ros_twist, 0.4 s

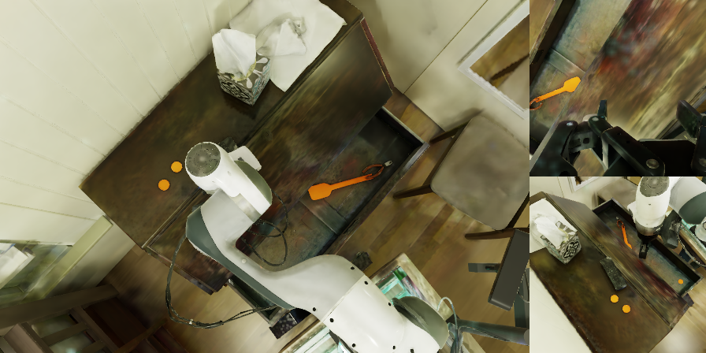R 566 58 517, -11 -6 -99, 70 71 -12, 77. Camera 408 80 1576, 14 -10 -98, -60 -80 0

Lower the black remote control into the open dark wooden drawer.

twist: {linear: {x: 0.130, y: -0.014, z: -0.042}, angular: {x: 0.00, y: -0.12, z: -0.71}}
gripper: {position: 0.078}
